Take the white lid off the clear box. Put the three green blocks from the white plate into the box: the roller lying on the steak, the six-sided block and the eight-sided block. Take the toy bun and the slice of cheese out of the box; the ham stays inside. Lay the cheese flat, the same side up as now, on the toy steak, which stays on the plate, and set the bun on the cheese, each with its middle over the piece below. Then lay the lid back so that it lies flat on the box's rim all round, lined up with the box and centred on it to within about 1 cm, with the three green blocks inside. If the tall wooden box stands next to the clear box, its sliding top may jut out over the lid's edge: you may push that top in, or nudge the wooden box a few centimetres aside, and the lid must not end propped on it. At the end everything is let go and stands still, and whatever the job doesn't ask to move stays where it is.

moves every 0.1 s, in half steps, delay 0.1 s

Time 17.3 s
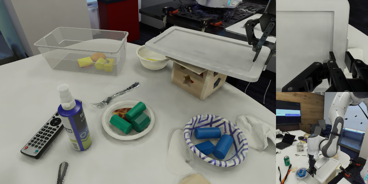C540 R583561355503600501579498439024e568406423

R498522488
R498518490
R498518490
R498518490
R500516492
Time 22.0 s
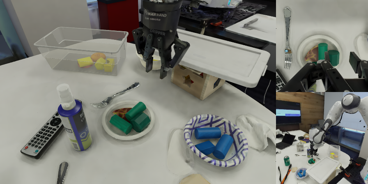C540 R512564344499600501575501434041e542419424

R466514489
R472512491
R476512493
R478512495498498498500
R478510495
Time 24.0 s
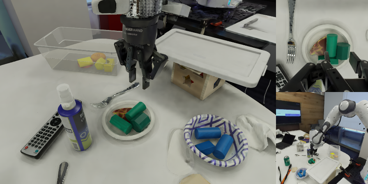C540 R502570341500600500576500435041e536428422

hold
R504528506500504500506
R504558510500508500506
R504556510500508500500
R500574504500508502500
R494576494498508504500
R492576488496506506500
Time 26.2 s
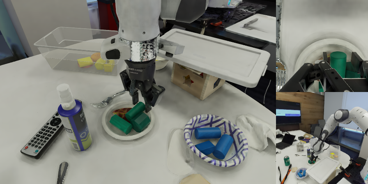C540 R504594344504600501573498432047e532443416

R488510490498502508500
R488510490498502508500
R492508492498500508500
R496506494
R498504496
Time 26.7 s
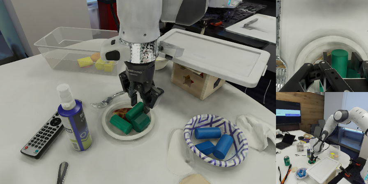C540 R503595343501600500573499432047e532444415

hold
hold
hold
hold
hold
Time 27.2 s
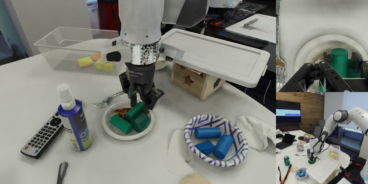C540 R502595342500600500573500432047e533444414

hold
R502498502500500498460
R502498502500500498460
R502498502500500498460
R502498502500500498468
R502498502500500498473
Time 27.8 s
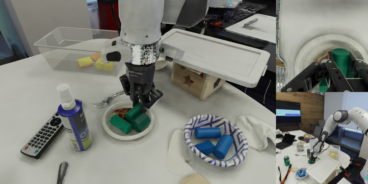C540 R502595342500600500573500432027e533444414

R502498502500500498473
R502498502500500498473
hold
hold
R504500500
R504500502
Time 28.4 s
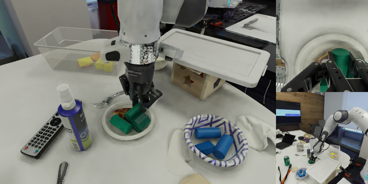C540 R502595343500600500573500431027e533444414

hold
hold
hold
hold
hold
hold
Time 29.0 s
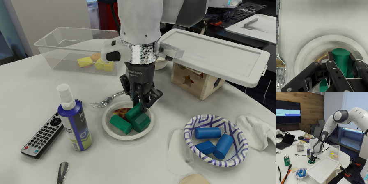C540 R502595343500600500573500432027e533444414

hold
R500490500
R500482500
R500462500
R498444500
R496426506500504502490
R496416512
R483412532502512500490
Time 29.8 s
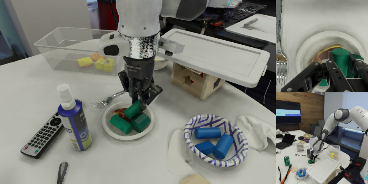C540 R502590342500600500573499432027e533441416

R471412549502518500490
R456422565502522500490
R450432575500524500490
R450440577500526500490
R450446577500526500490
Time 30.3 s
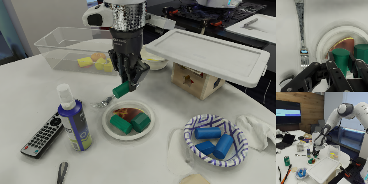C540 R493578350500600500566500425027e533431423

R450450575500528500490
R448452573500528500490
R446456575502528500490
R442458575502528502490
R442460575502528502490
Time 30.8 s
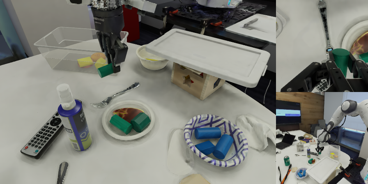C540 R482571363501600500553499415027e531425431

R442464575500528502490
R440464575500528502490
R440466575502528502490
R440466575502528502490
R440468573502528502490
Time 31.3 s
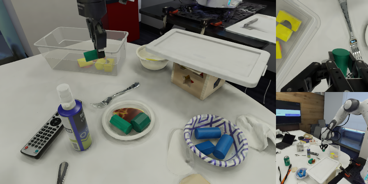C540 R471568375501600500541499409027e529422437

R438468570500528502490
R436470570500530502490
R434470570500530502490
R432472568500528500490
R430474566500528500490
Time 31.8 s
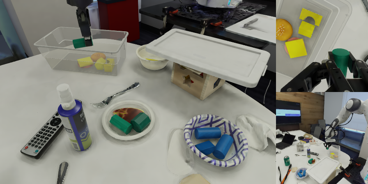C540 R458564391501600500524500403027e527421444

R428474564500528502490
R428476564502528502490
R428480564502528502490
R426484562500530502490
R424486562500530502490
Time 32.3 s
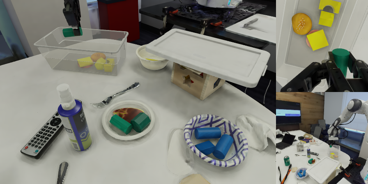C540 R447561405501600500509500400027e525421449

R424494560500530502490
R429500554500528502490
R435504544500526502490
R443506535500524500490
R453504523500520500490
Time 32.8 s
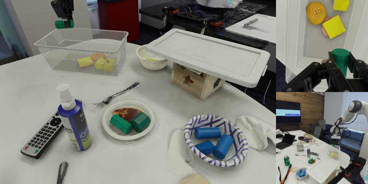C540 R436560418501600500494500400027e522422453

R458506515500516502490
R462508511500514502490
R466508509502514502490
R468508509502514502490
R470508509502512502490
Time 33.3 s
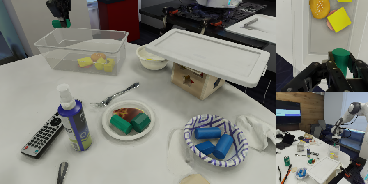C540 R431561422501600500488500401027e520425454

R470506509500512502490
R472506509500512502490
R474504507500512502490
R478504503500510502490
R482502498500508502490
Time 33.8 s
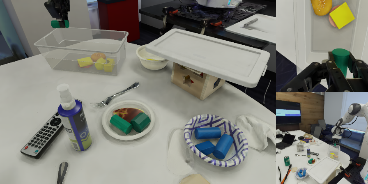C540 R429562424501600500485500401027e519427455

R484500496502508502490
R484498496502506502490
R484498496502506502490
R486500496
R490502496
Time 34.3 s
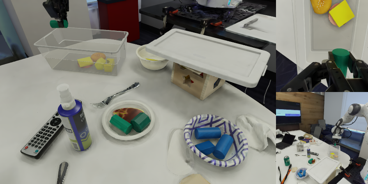C540 R428562424500600500483500401027e519427455

R496502496
hold
hold
hold
R500498504
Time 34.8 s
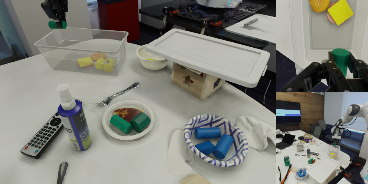C540 R427563423500600500482500402027e518428453

hold
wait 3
R502528498
R504558496
R502558496
R496576494
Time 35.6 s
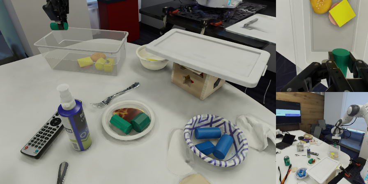C540 R427564424501600501482501402027e518429453

R488586494
R486592492498500506490
R484598494498500506490
R484592494498500506490
R482580494498500506490
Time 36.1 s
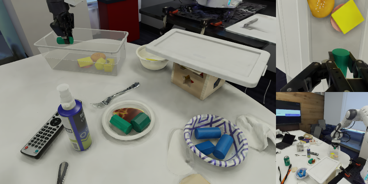C540 R429579424503600501482501402027e514438452

R480556493498500506490
R480546493498500506490
R480538493498500508490
R482534494498500508490
R486530496500500506490
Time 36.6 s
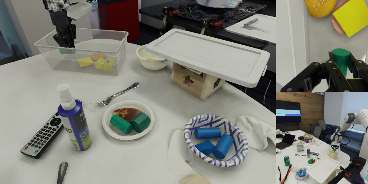C540 R429591424503600500481501402027e511447451

R486528496500500506490
R486526496500500506490
R488526494498500506490
R488520494498500506490
R488520496498500506490
